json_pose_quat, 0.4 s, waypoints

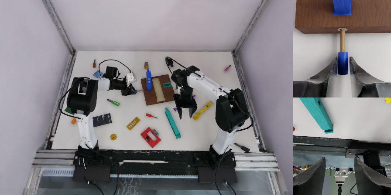R 199 -156 126, -25 -3 -97, 15 -99 0, 46. L 401 119 33, 18 -85 -49, -98 -21 2, 16. Camera -185 27 990, 49 1 -87, 1 -100 -1
{"right": {"position": [0.199, -0.156, 0.126], "rotation": [0.008, 0.989, 0.074, -0.127], "gripper": 0.046}, "left": {"position": [0.401, 0.119, 0.033], "rotation": [0.322, 0.675, -0.539, 0.387], "gripper": 0.016}}

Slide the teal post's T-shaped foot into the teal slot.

{"right": {"position": [0.199, -0.157, 0.127], "rotation": [0.008, 0.989, 0.074, -0.128]}, "left": {"position": [0.405, 0.107, 0.033], "rotation": [0.317, 0.677, -0.542, 0.385], "gripper": 0.000}}
